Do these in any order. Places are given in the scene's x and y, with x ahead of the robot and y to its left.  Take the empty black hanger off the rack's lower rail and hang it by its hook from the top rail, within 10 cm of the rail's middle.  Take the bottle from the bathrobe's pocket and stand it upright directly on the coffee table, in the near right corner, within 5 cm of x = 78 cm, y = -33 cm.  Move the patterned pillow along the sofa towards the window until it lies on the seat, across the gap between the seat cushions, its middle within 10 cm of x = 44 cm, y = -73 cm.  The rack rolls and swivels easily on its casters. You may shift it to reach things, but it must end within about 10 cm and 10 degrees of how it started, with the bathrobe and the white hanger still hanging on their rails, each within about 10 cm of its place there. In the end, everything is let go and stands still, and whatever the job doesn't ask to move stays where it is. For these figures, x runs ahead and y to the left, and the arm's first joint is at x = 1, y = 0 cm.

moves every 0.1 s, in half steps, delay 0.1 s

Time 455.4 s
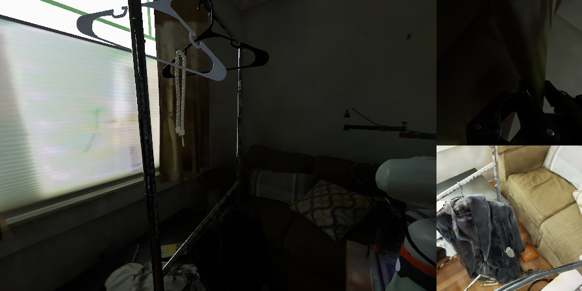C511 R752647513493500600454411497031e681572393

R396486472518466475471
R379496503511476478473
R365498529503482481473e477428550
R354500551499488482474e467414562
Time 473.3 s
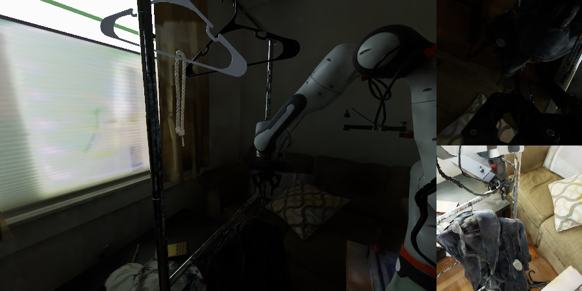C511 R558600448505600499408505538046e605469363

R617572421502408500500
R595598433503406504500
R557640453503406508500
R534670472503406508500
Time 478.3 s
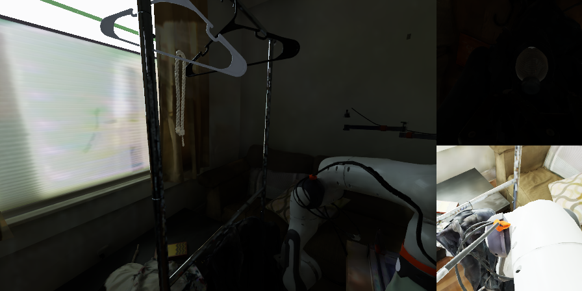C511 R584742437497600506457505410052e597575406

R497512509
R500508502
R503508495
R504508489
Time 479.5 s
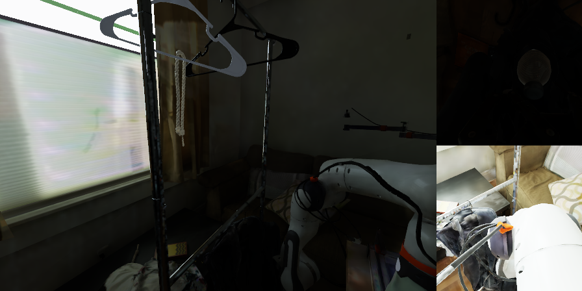C511 R584744438497600506457504410052e599578406

R497496507
R495496509
R496496511
R496496511
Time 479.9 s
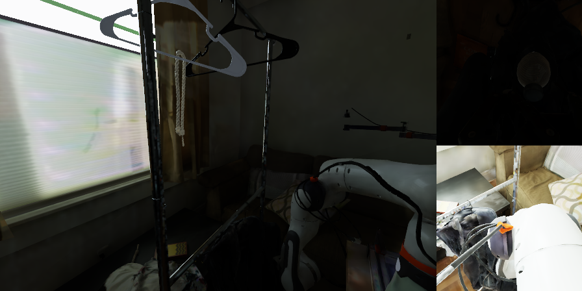C511 R584744437497600505457503410052e599578406

R496496511
R495496509
R497498507
R499498506
R499500504
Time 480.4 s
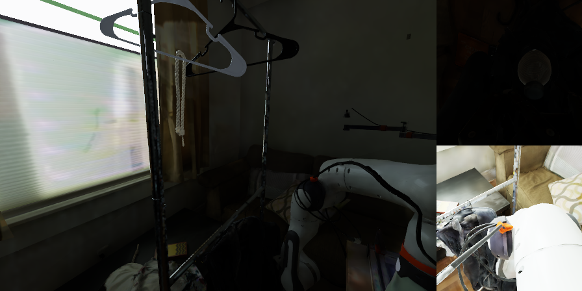C511 R584744438497600506457504410052e598578406

hold
hold
R504504497
R504504497
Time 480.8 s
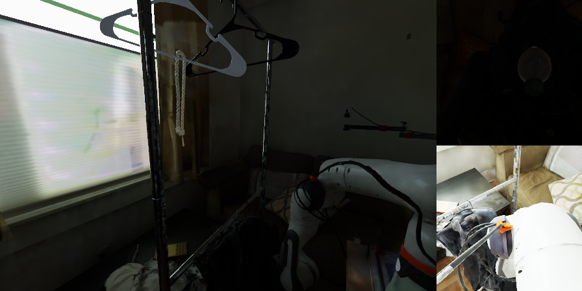C511 R583743439497600506457504410052e598577406

R504504497
R503500495500500500460
R504500497500500500460
R502500498500500500460
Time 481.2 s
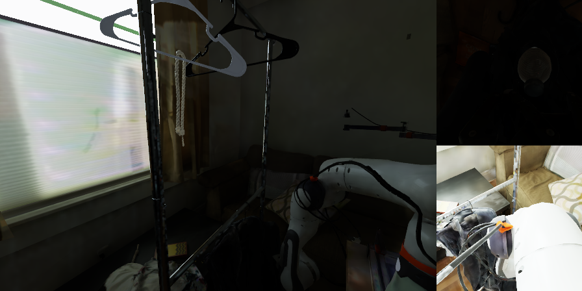C511 R583743439497600506457504410050e598577406

R502500500500500500460
R500500502500500500469
R500500502500500500470
R500500502500500500470
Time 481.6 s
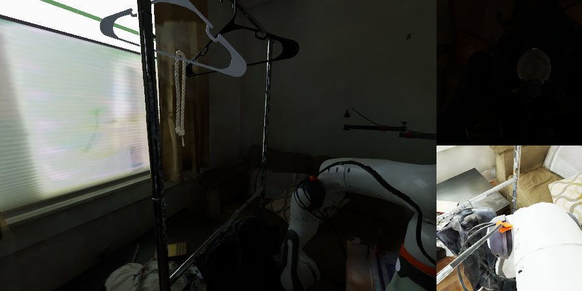C511 R583743438497600506457504410030e598577406

R500500502500500500470
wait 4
R498472502
R497442505502500502490
R495404505504500501490
R495374505507500503490
R494356503507500503490
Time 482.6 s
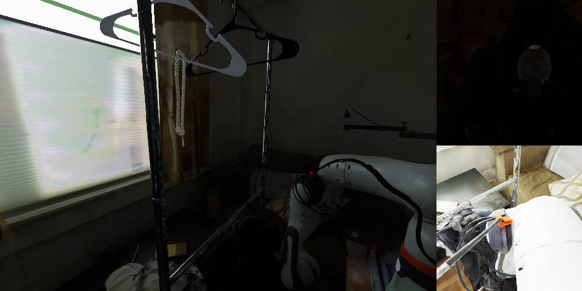C511 R583737439496600508457505410030e597571408

R496346501
R499346496504500501490
R501350492
R504374487502500500490
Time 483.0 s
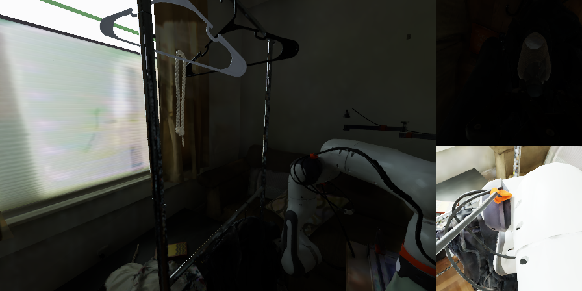C511 R580718442493599512457508410030e595554412

R506396485
R505432483
R506462485
R504484487
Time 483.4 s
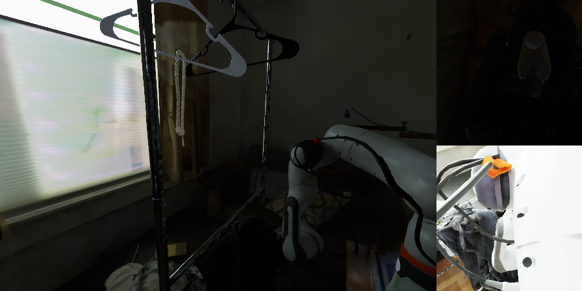C511 R581704442493599513457508410030e594540413

R505496491
R503500495
hold
hold
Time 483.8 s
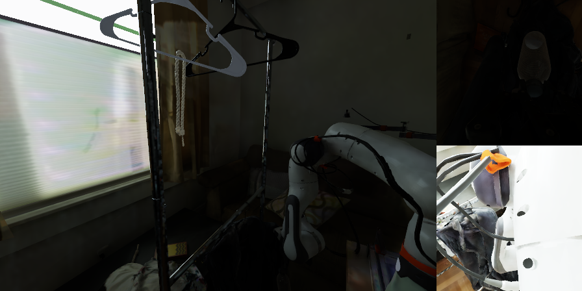C511 R581702440494599512457508410030e594538412

hold
hold
hold
hold
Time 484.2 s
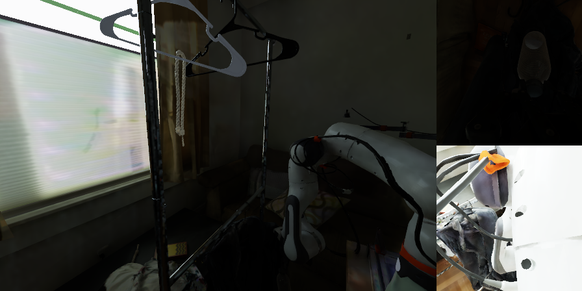C511 R581702440494599512457509410030e594538412

hold
R501468496500500498490
R505434491497498492490
R507380483494496487490
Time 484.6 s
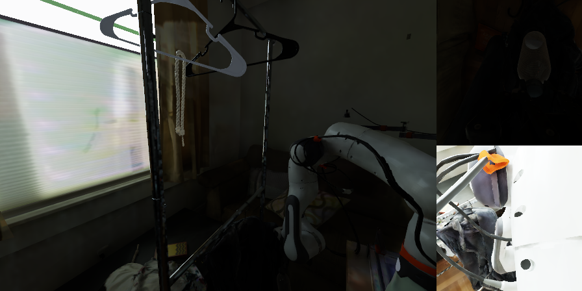C511 R581702441494599513457509410030e594537412

R510336476491496481490
R513296468489502480490
R516270463487508480490
R516254461488518486490
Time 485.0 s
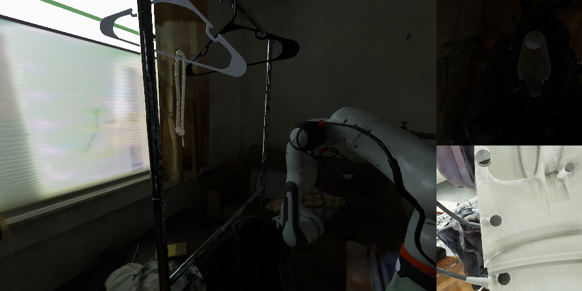C511 R582682441501599512459512410030e589517404

R516246463489528492490
R517246465490534498490
R515248465490538502490
R513252466492540503490
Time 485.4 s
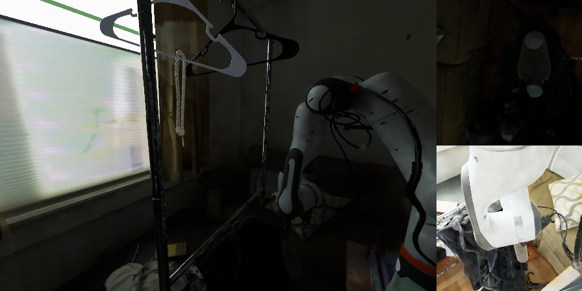C511 R583648440507599509447512416030e594486385

R509254466493540505490
R505258467493538505490
R508258470495538505490
R513258478497540505490
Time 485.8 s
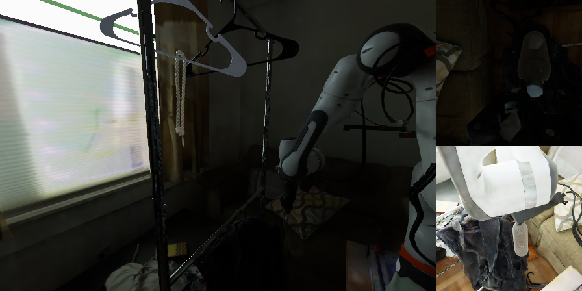C511 R583613439507600506430509429030e612467361

R516258485498540502490
R505258505501538504490
R491262522503538504490
R456286553507536507490
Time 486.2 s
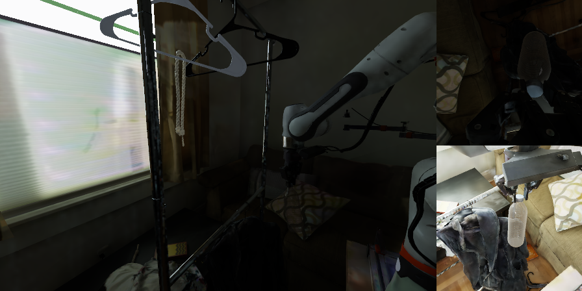C511 R581579436502600503417503445030e635461343

R423310577510534511490
R381362604512526514490
R353404622512520514490
R331448638515514516490
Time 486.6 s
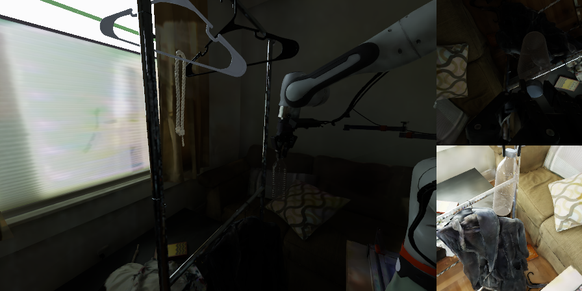C511 R571552443493599510409498458030e640462338

R318474654517510516490
R320514668516510514490
R327540675516510510490
R361590674512512500490
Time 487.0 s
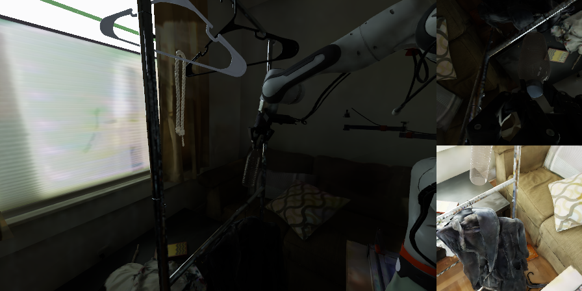C511 R544545462481596519407489464030e622463351

R389630669509514491490
R416662663505516483490
R432678658503518481490
R441686655503518481490
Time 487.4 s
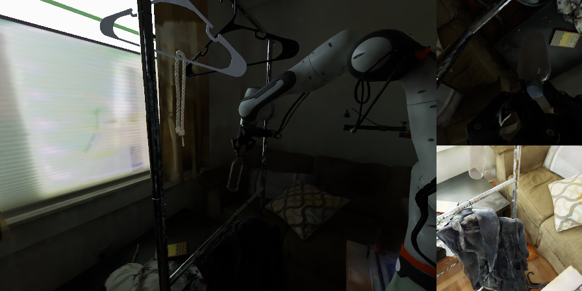C511 R528563481485596524405493471030e600472367

R445688650501518482490
R451692639503514483490
R457696626506510485490
R468700606506504487490
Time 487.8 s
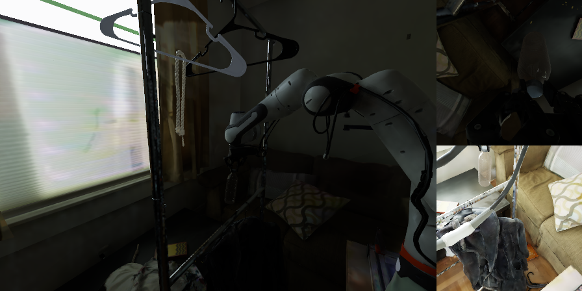C511 R522591497497597526402502479030e583491383

R476702591508500489490
R484702577511496490490e458684565
R490702568511494490490
R495696561513492490490
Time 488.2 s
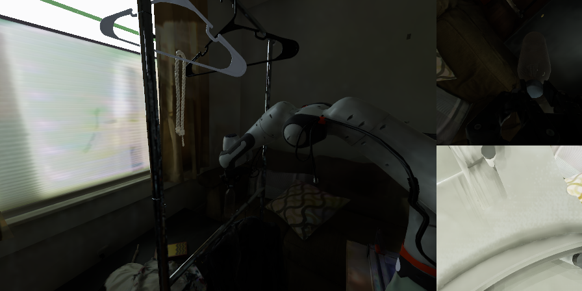C511 R519620506503596529402509480030e574514392

R497688559513492492490
R496660553511494494490
R498632549509494495490
R499596545508496497490
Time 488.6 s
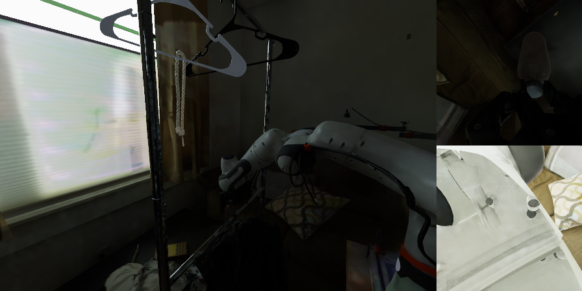C511 R519646510506594533403514478030e571535397

R500568538506496499490
R503552532
R506546527
R508534523
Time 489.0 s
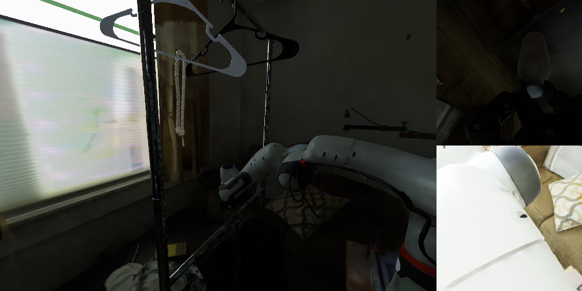C511 R518657512506593536404515477030e573548398

R511526519
R513518516
R514512514
R516510514
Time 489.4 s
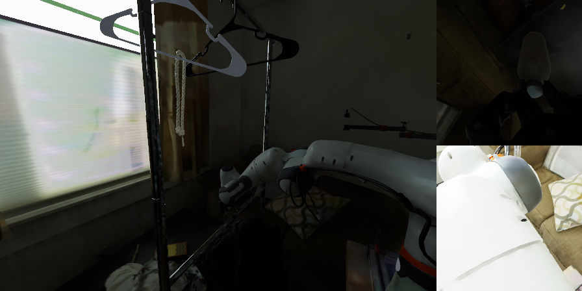C511 R517659513505593537404514476030e574552399

R520512513
R516508514
R509506509
R505506503
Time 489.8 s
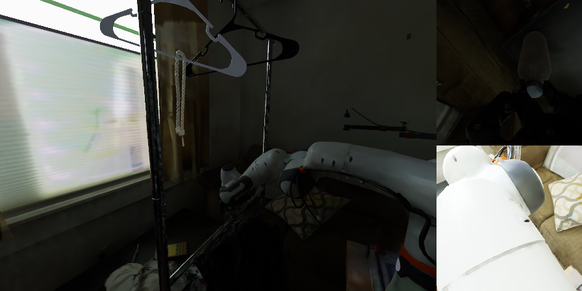C511 R519660515506593536404515477030e575554400

R500506498
R499506496
R501506496
R503506495
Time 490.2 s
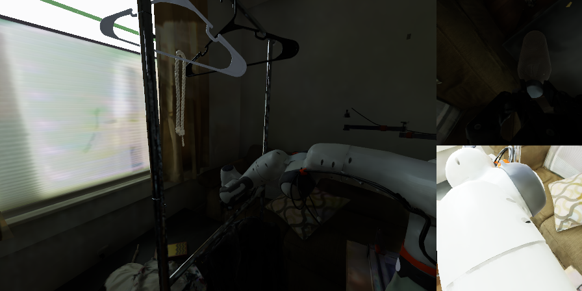C511 R519660515506593536404516477030e576556400

R503506495
R503506495
R503506495
R503506495
R503506495
R503506495500500498534
R503506495500500498534
R503506495500500500534
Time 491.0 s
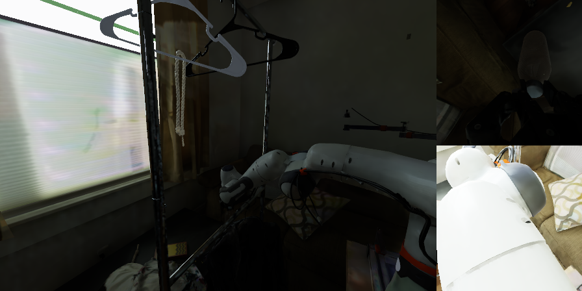C511 R519660515507593536404516477033e576556400

R498498500500500500526
R493484505502500502517
R489476508503500504509
R491478507
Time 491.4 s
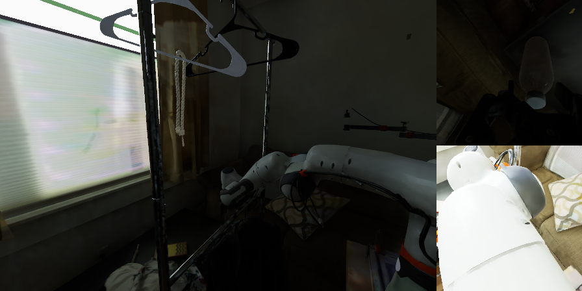C511 R520663514508593535404517476063e576557400

R493482505
R496490503
hold
R504502497
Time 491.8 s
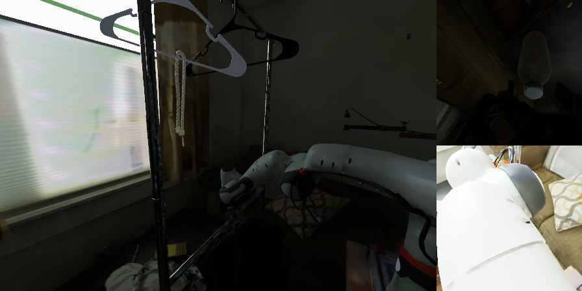C511 R519660515507593536404516476064e576556400

R503504495
R503504495
R501472496
R499440496
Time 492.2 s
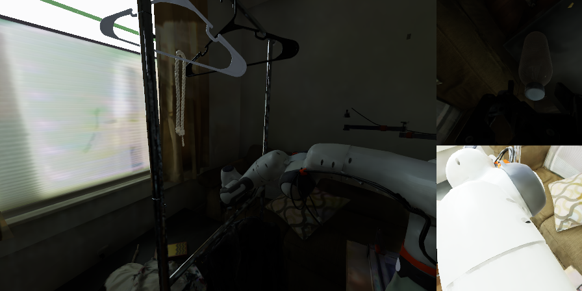C511 R519660515506593537404516477064e576555400

R502400486
R508372474
R517350453495502497500
R528340435493504497500
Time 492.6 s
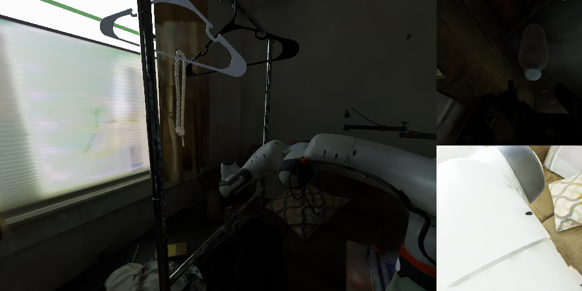C511 R518648516505592538403514478064e573543398

R535344414486518504500
R539352397481532509500
R539374389478544516500
R539390387475552518500
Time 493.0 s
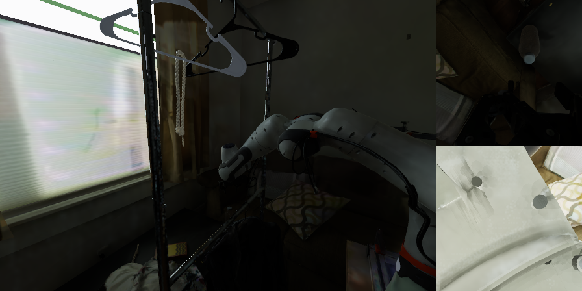C511 R519625508505594535402511486064e571518392

R535404387473556520500
R530408394473558522500
R527408399475558522500
R523406401475558522500
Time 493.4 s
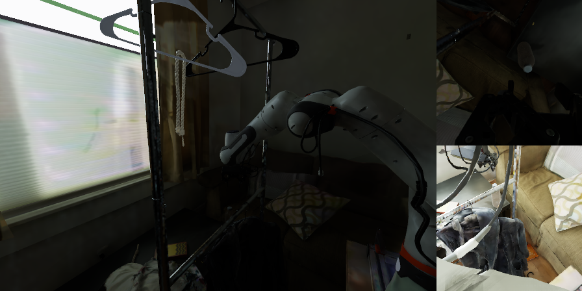C511 R522612495503597524400501509064e574502384

R525406399475558522500
R524404397475558522500
R547412383475552518500
R564420368476546512500
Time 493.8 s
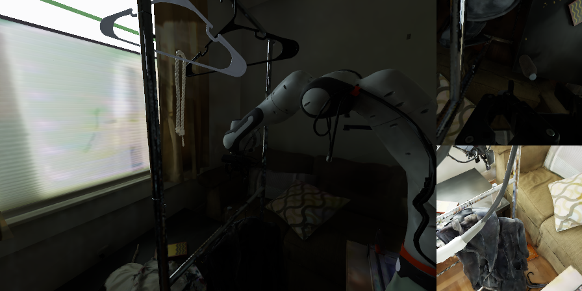C511 R526597481498599513409493540064e581487376

R583444368478532503500
R591464372481520497500
R583478396487510494500
R570486420491506493500
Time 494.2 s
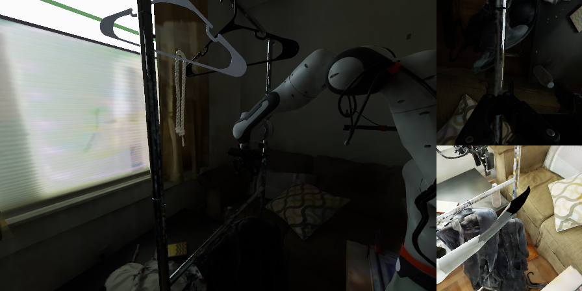C511 R535590465497600504416495553064e591476367

R545488452493504495500
R525486480
R512486498
R505486507
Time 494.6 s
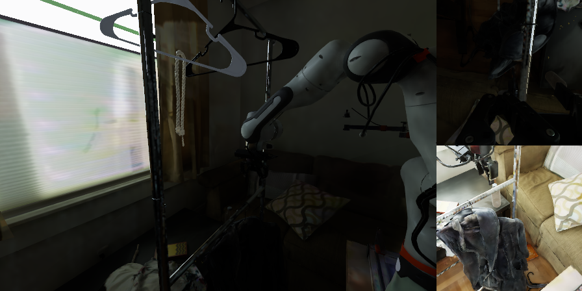C511 R543590454499600500416499555064e598471362

R502486512
R502486512
R500486512
R500488510
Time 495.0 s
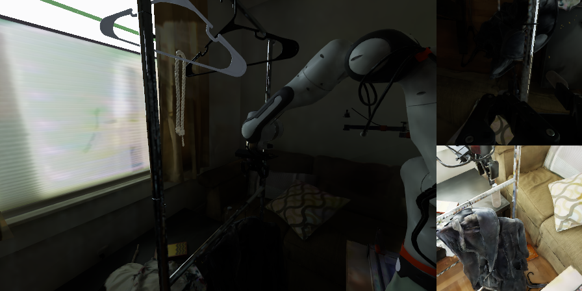C511 R544590454499600500417500555064e598470362

R497492509
R497496505
hold
R498504502
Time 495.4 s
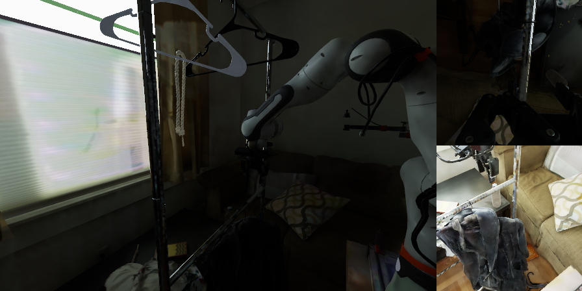C511 R544588455500600500417500556064e599470362

R500506502
R500506502
R500506502
R500504502
R500504502
hold
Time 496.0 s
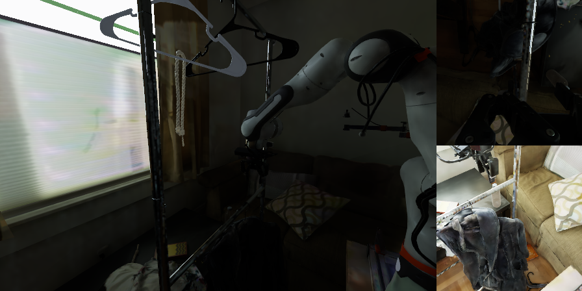C511 R544588455500600500417500556064e598470362

hold
hold
hold
R500530500502500500485
R500562498502498500485
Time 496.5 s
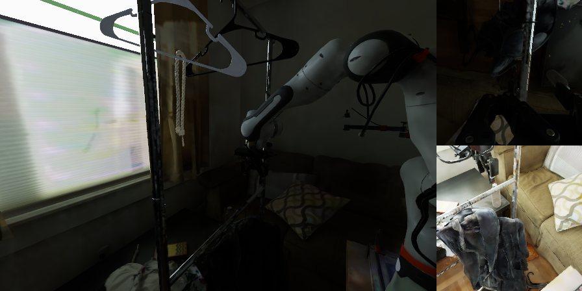C511 R544588455500600500417501556063e598471363

R499594496502498502476
R497618492500498502486
R490616498501496504490
R485606504501494506500
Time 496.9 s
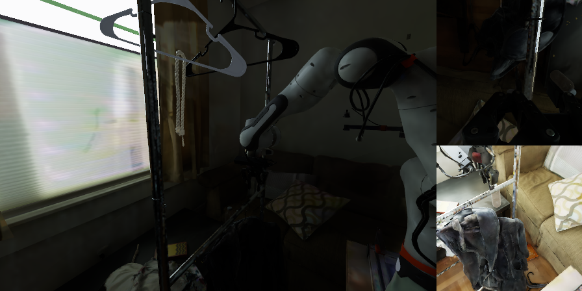C511 R544600455503600500417502556040e593474365

R465570522501492506500
R447538535499490508500
R430514547499488508500
R421502553499486508500
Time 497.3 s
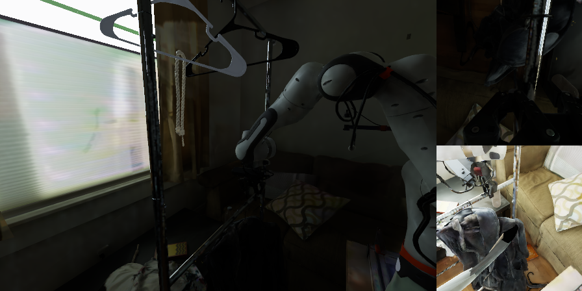C511 R542611455504600500416503554038e586479368

R414502556499486508500
R410502557499486508500
R415504554497486507500
R421504551497486507500
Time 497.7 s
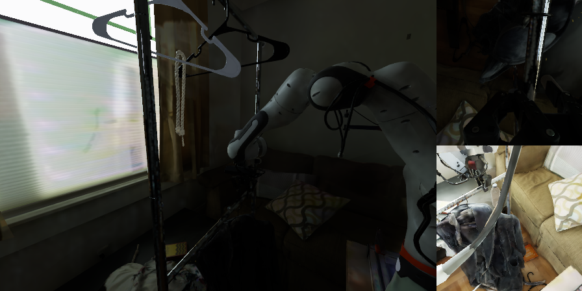C511 R531610462503600501413502549038e581485372

R443504537497490507500
R462504526497494507500
R481474511497496507500
R494442501495496507500
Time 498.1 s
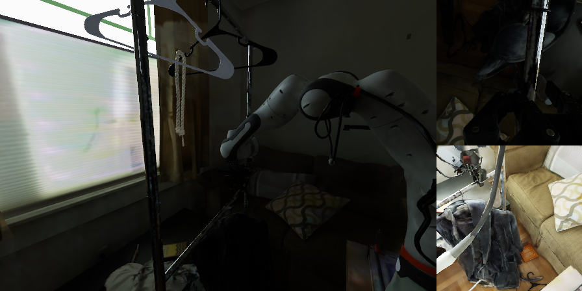C511 R524611467503600502411502546038e578490375

R501402496495496507500
R505370491495496509500
R508370487497496507500
R511384482497496507500
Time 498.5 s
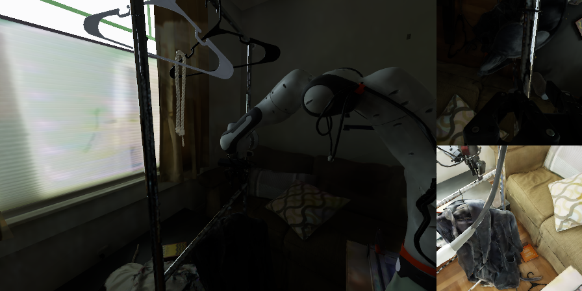C511 R524603469502600501411502546038e579488374

R511426480
R511464480
R511490482
R512500484
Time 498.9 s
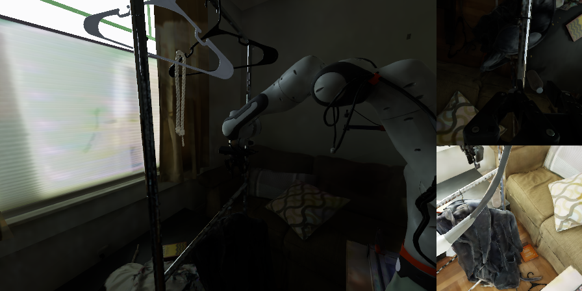C511 R524588468500600501411499545038e584482371

R512500484
R510498486
R508496489
R507494491
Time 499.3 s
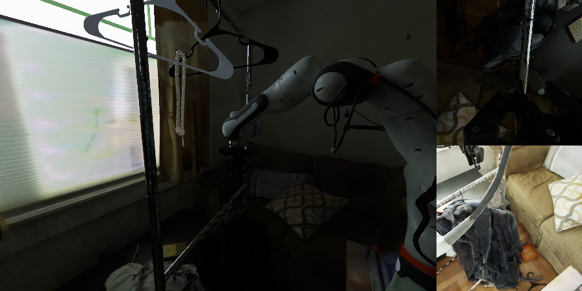C511 R525589467500600500411500545038e584482371

R503492495
R502494498
hold
hold
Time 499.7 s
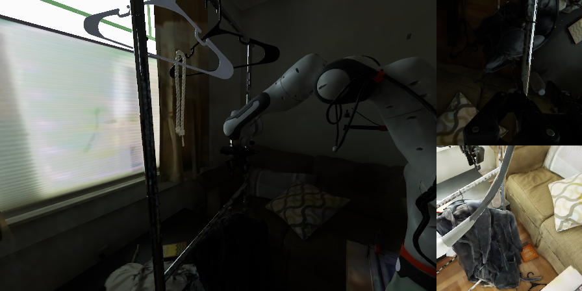C511 R525588466500600500411500545038e585481371

R498504502
R498504502
R497502505
R497502505
R497502505
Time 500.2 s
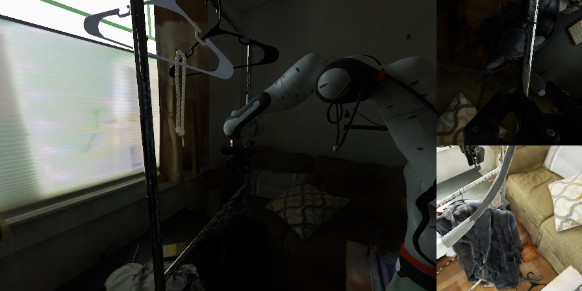C511 R525588466500600500410500544038e586480370

R497502505
R497502505
R497502505
R497502505
R499502504
R499502504
R498502502
R498502502
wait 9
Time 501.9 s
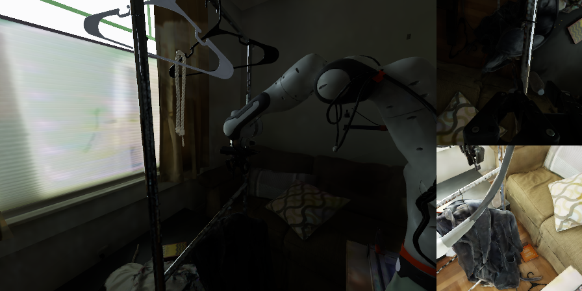C511 R525588466499600500410499544038e585481370

hold
R523498490500500498511
R545496479500500498511
R575492464500500498524
R595488449500500500515
